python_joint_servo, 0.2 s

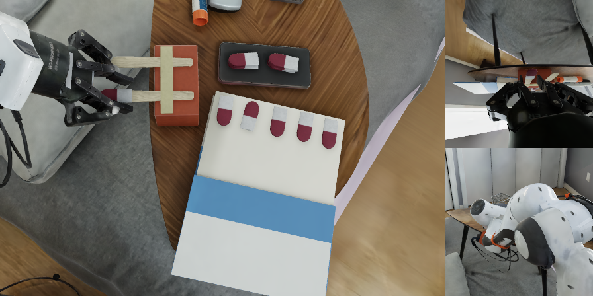R joints 39 6 -63 -126 -46 141 94, 530 -320 42, 10 -62 -78, 99 14 2, 42. Camera 299 -480 629, 27 0 -96, 10 -99 3
arm.servo_j([0.687, 0.099, -1.101, -2.194, -0.811, 2.457, 1.634])
arm.gripper.move(0.042)

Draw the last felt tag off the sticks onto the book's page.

arm.servo_j([0.687, 0.095, -1.100, -2.189, -0.812, 2.451, 1.625])
